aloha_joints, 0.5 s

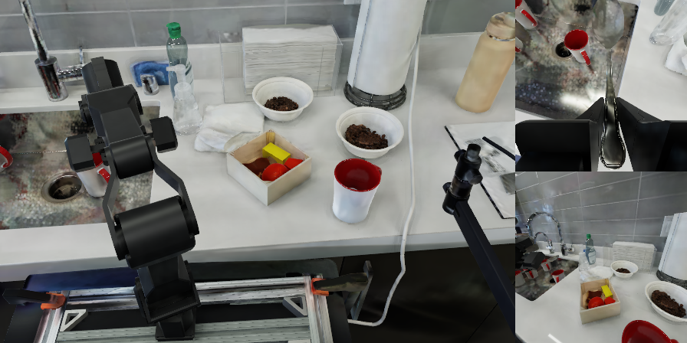R joints 21 68 50 -38 1 3, 285 105 129, 51 18 -84, 31 -95 -1, 11. Camera -347 -120 719, 70 -3 -71, -4 -100 0
[0.367, 1.194, 0.864, -0.667, 0.024, 0.048, 0.13]

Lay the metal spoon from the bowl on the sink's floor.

[0.694, 1.564, 0.947, -0.396, 0.054, 0.099, 0.05]
